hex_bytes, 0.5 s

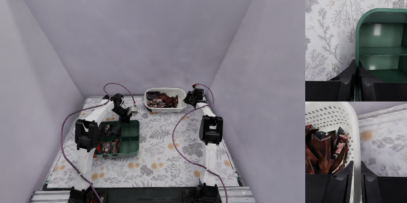R 283 784 722, -16 53 83, 94 34 -4, 11. L -170 784 501, 59 80 -5, 5 -10 -99, 2. Camera 854, 0 74 67, 100 0 0

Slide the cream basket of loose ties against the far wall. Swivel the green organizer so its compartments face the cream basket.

800800800800800800F658067EB8008087FF806FFF
